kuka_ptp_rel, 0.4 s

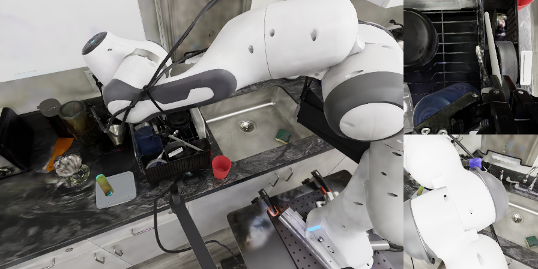R joints 50 24 1 -88 -10 97 -33, 420 448 262, -1 -31 -95, -100 6 -1, 9. Camera -45 490 810, 59 -22 -78, -35 -94 0

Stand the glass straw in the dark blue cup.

PTP_REL {A1 -1.91, A2 -6.62, A3 -0.33, A4 0.70, A5 0.54, A6 -5.99, A7 -2.77}
GRIP(0.0)
